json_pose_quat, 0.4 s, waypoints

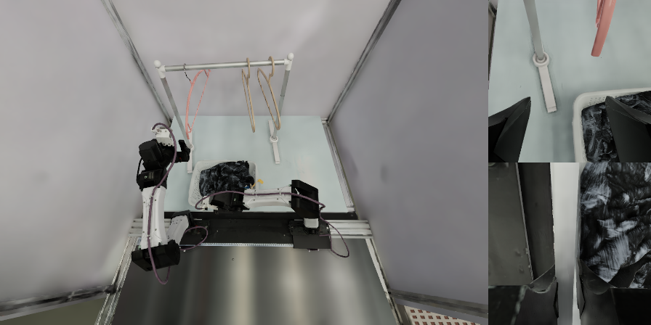R 92 110 67, 20 41 -89, 98 0 22, 13. L 290 322 288, 92 -10 -38, -8 -99 7, 86. Camera -168 16 950, 51 1 -86, 1 -100 -1
{"right": {"position": [0.092, 0.110, 0.067], "rotation": [0.073, -0.671, -0.704, -0.223], "gripper": 0.013}, "left": {"position": [0.290, 0.322, 0.288], "rotation": [0.051, 0.832, -0.016, 0.553], "gripper": 0.086}}

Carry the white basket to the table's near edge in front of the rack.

{"right": {"position": [0.125, 0.080, 0.069], "rotation": [0.039, -0.676, -0.696, -0.241], "gripper": 0.000}, "left": {"gripper": 0.087}}
